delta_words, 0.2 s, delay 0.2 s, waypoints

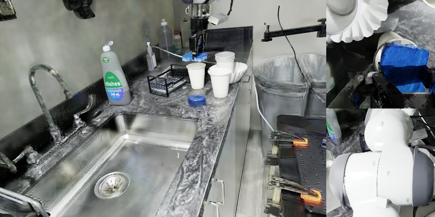R 115 280 986, -12 99 1, -52 -6 -86, 55. Camera 428, -7 47 88, 99 15 0

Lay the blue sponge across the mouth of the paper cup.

R down 19 tipaway 1 close 40
